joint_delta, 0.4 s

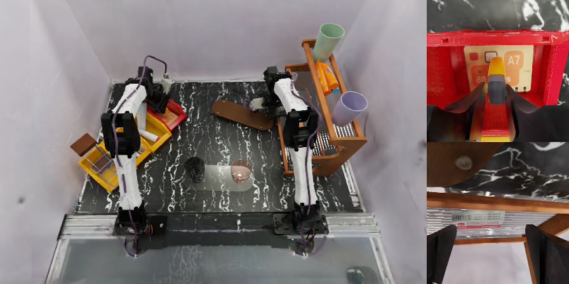R joints 8 146 136 -71 11 -99, 535 -301 51, 17 -18 -97, 95 28 11, 88. L joints -1 133 116 -51 16 34, 518 263 66, 37 -30 -88, -63 -78 0, 20. Camera -176 2 947, 50 2 -86, 0 -100 -2

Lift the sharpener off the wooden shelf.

R493499490504500504501 L500500500500500500480
